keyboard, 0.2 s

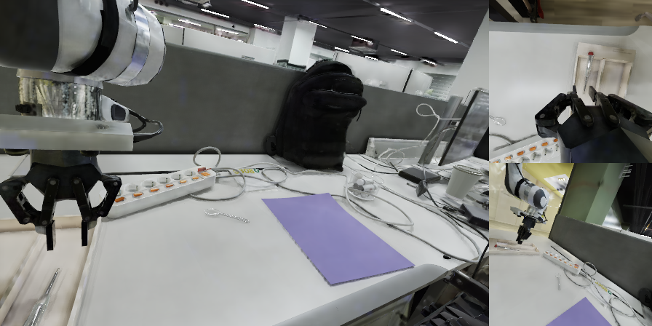R -209 271 284, 8 98 -20, -89 -2 -46, 36. Camera 361, 7 36 93, 98 -18 0

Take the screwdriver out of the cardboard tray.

> a6 f1 s16 e1 l1 x1
